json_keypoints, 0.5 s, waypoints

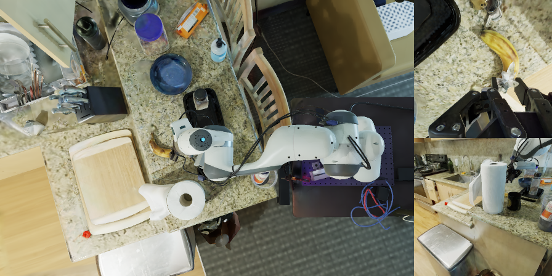R 744 -10 131, 32 -5 -95, 37 92 8, 29. Camera 620 136 1557, 0 -12 -99, -100 -1 1
{"arm": {"points": [705.9, -4.8, 244.3, 735.1, -32.7, 128.7, 753.2, 12.3, 132.6]}}

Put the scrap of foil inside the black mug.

{"arm": {"points": [610.9, 71.6, 259.0, 624.3, 65.6, 139.5, 624.2, 85.6, 140.2]}}
